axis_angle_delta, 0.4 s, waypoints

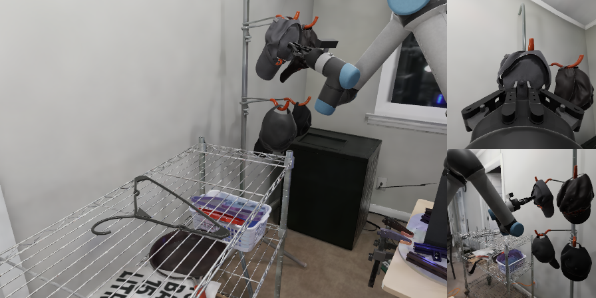R 643 45 381, 90 -26 33, -28 -96 0, 19. Camera 38 1210 406, 60 -72 -34, -77 -64 0

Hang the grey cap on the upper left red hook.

position: 0.0 0.0 0.1; rotation: 0.48 -0.83 0.30 0.4; gripper: 4.8
